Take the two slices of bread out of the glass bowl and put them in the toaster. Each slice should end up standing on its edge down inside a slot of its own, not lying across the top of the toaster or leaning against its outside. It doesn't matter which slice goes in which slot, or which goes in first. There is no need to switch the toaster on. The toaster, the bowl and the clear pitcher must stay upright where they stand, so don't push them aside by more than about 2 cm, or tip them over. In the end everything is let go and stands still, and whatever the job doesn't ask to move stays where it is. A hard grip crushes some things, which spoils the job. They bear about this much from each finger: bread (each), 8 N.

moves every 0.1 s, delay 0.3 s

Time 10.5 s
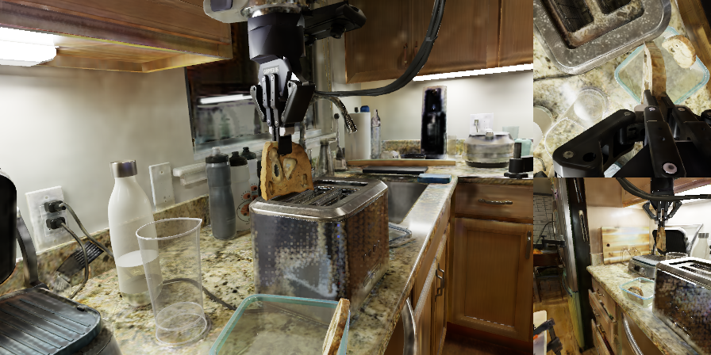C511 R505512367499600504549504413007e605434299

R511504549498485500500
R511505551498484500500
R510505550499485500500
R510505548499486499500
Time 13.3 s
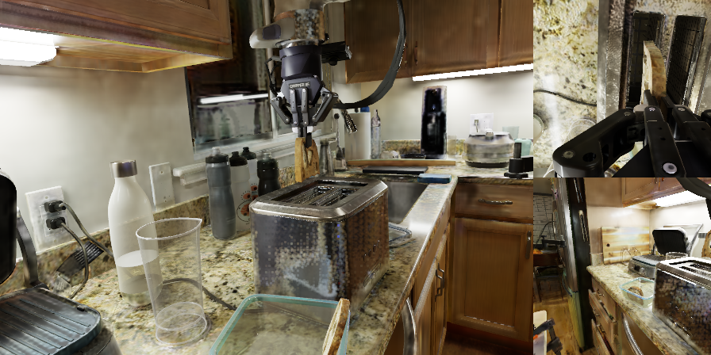C511 R517514407500600500584500445007e593440314

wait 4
R501509500500502500500
R501517500500503500500
R501530499500504500500
R501540497500504500500
R501546496500504500500
R502546495500503500500
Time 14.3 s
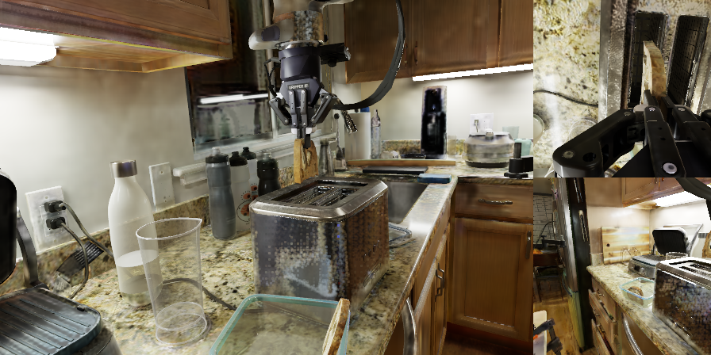C511 R516516407500600500584500445007e592440314

R502534495
R502528495
R502523495
R502517495
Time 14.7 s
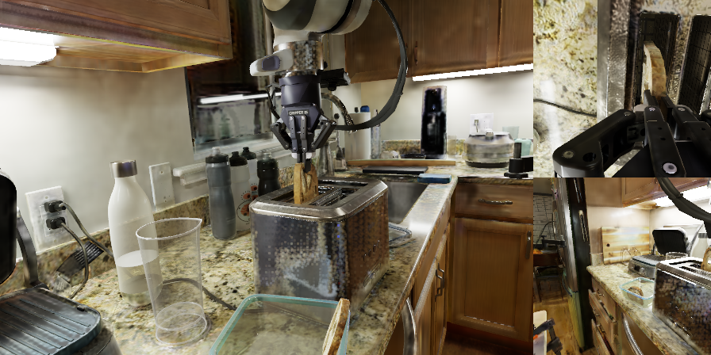C511 R516528407500600500583500444007e591441315

R502517495
R502516495
R502516495
R502514495
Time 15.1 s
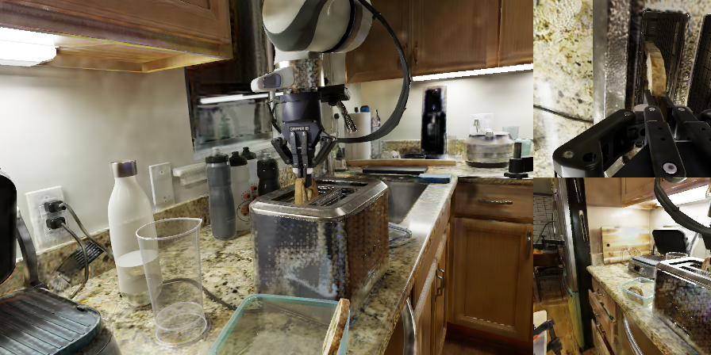C511 R516534407500600500583500444007e590442316

R502513495
R502513496
R502515496
R501517496
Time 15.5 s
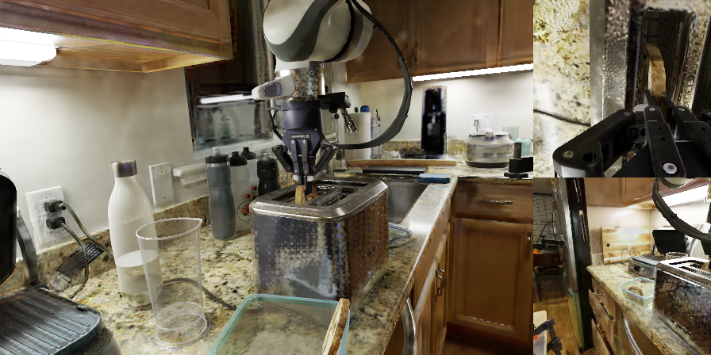C511 R516537407500600500583500444007e589442316

R501516496
R501514496
R501509496
R501505496500501500505
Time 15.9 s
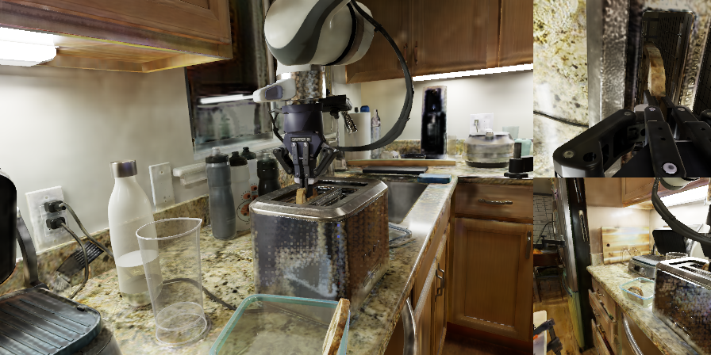C511 R516539407500600500582500443007e589442316

R501504496500501500505
R500504496
R499504498
R499503498
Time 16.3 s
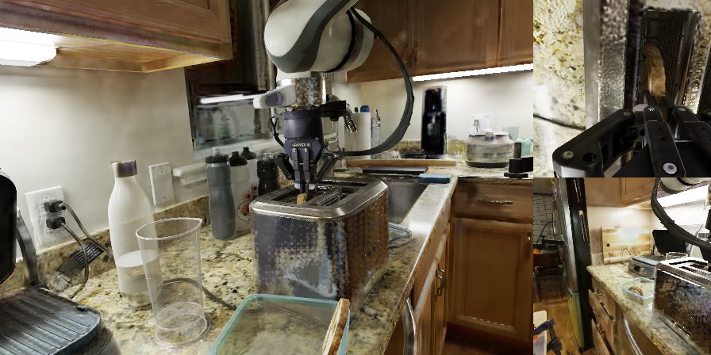C511 R517541407501600500582499443010e589442317

R499502498
R499501498
hold
hold
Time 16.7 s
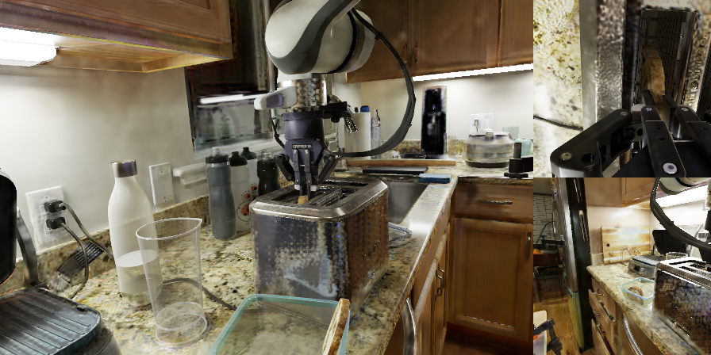C511 R517542407501600500582500443012e589442317

hold
hold
hold
hold
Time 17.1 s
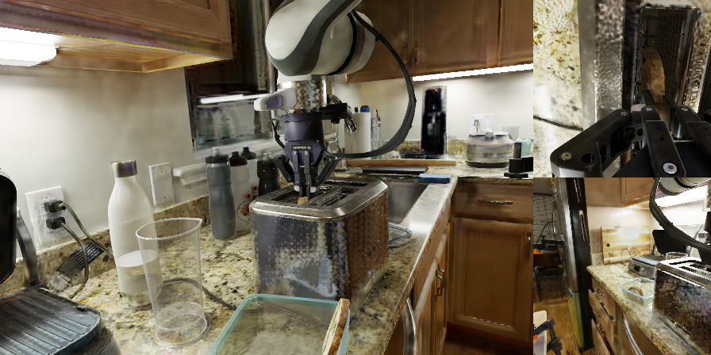C511 R516542406500600500582500443012e589442316

hold
R500488499
R500477499
R500458492
R501440486
R503444473501498501500
R507456463502496500500
R512473454502495500500
R516489460501496498500
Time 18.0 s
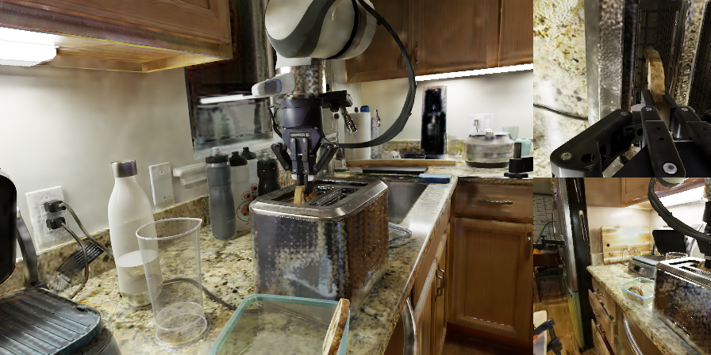C511 R515534404498600501582502443012e592440314

R518497459502496499540
R517500458503496499540
R516502454503495500540
R515501461503496500540
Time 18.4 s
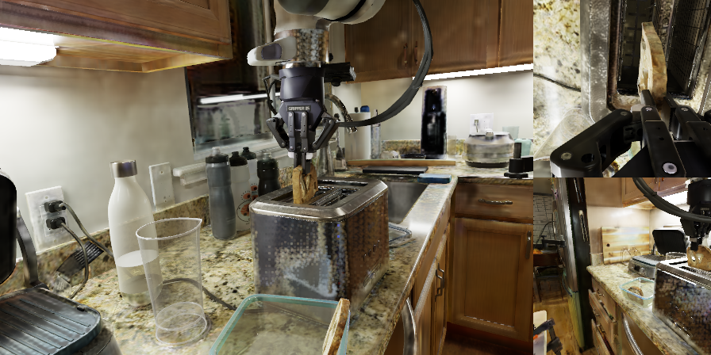C511 R514524393496600502584505446013e599436307

R515500460503496501533
R516501459504496501523
R516502455504496501514
R515501463503496500505
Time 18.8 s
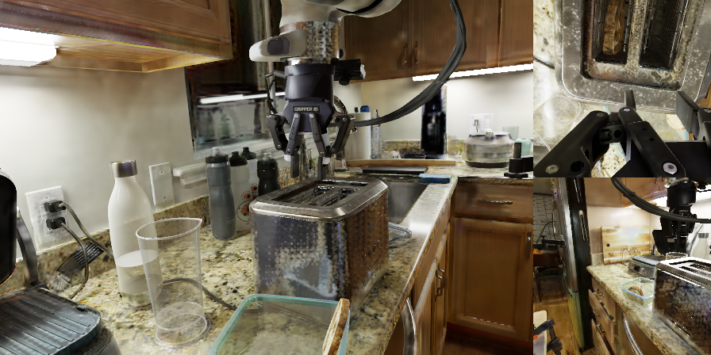C511 R515525380494600504587507450047e607434300

R514505463504496501500
R514509464504496501500
R514514460504495502500
R513512467504496501500
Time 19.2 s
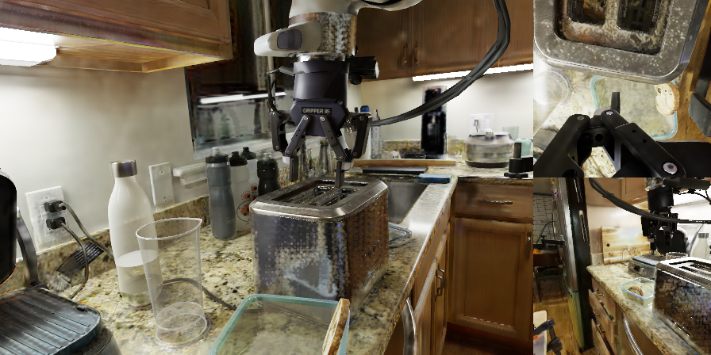C511 R516526368492600506588510454066e615432294

R512520472504495501500
R512527476505495502500
R511535477505494502500
R510529482504495501500
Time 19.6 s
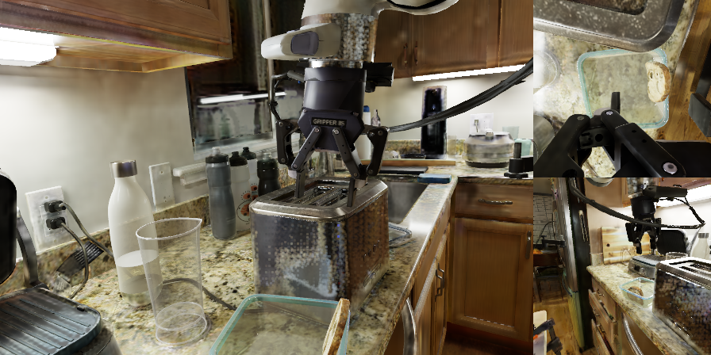C511 R517530357489599508590513459066e621432290

R508530486503496501500
R506528492503496501500
R505528495503497501500
R504527497503497500500
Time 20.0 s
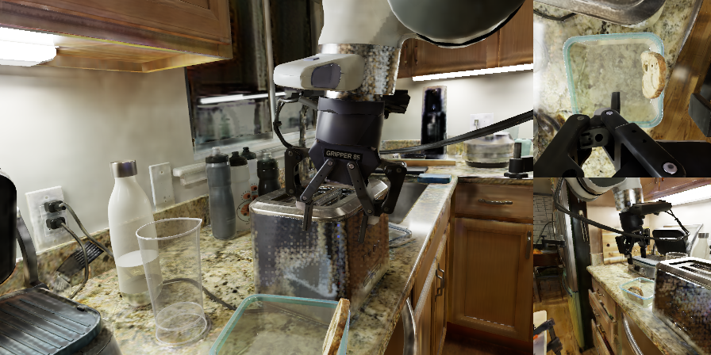C511 R518539349486598511592517464066e624432288

R503524498502497499500
R501518500502498499500
R500515502
R499513503502498499500
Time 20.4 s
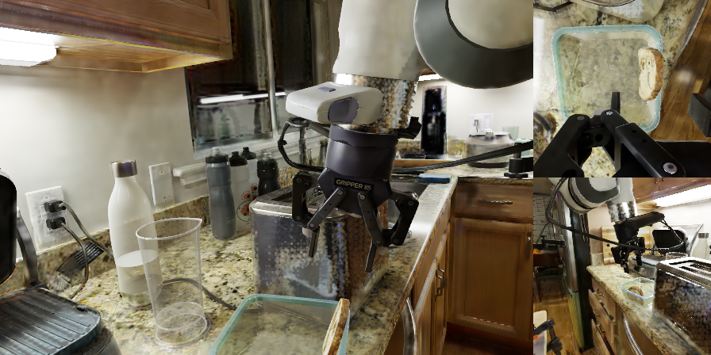C511 R519547347483598513592520467066e624432288

R499513504
R499513504
R499513504501498499500
R498513505
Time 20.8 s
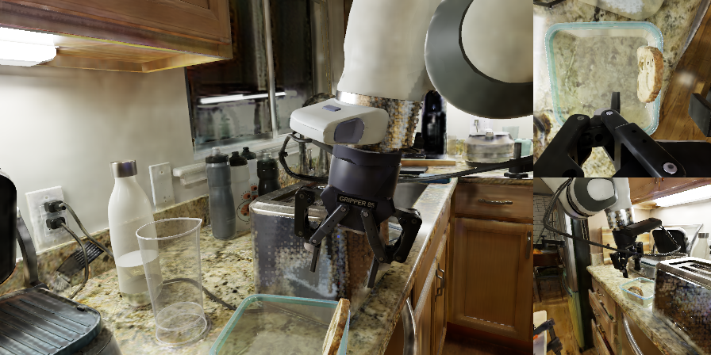C511 R519551346482598513593521469066e622432289

R499511505
R500508505501498498500
R500505505501498498500
R500503505
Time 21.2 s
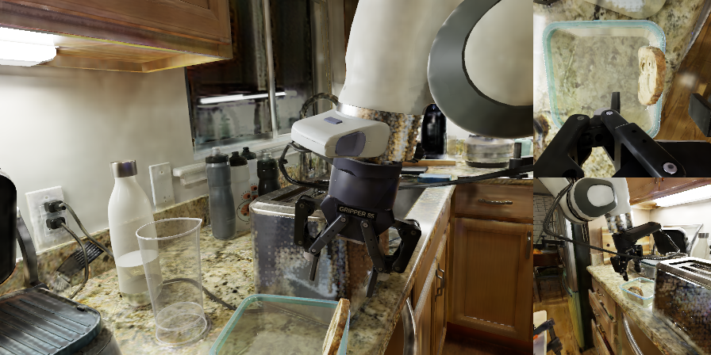C511 R519554346482597514593522470066e620432289

R500502505
R500502504
R500502504
R500502504
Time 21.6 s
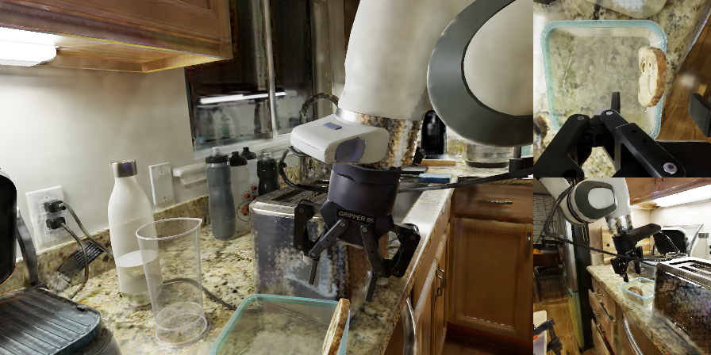C511 R519555346482597514593522470066e619432290

R499501504
R498499503
R498499502
R498499501
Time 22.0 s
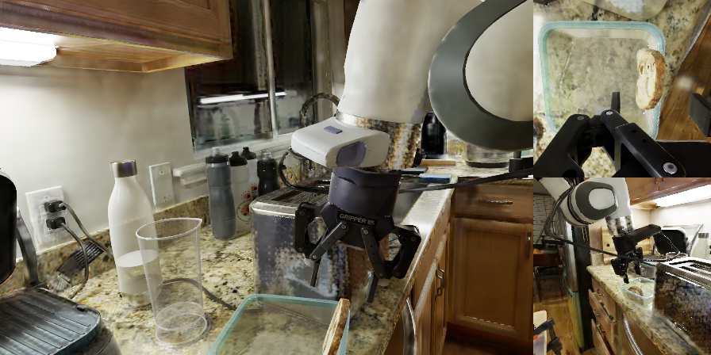C511 R519556346483597515593521471066e619432290

hold
hold
hold
hold
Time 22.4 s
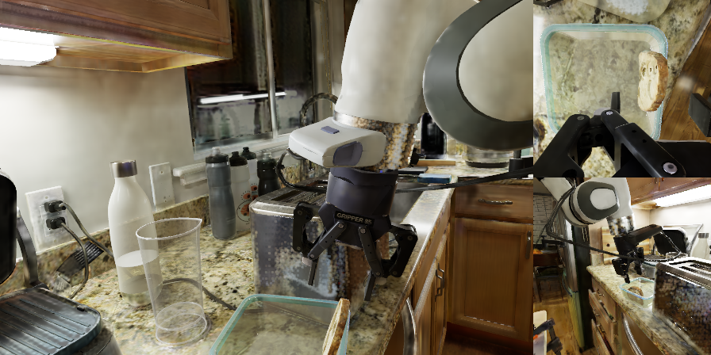C511 R518556347483597515593521471066e618432291

R502499499
R502499499
R502499499
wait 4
R499506501500500500495
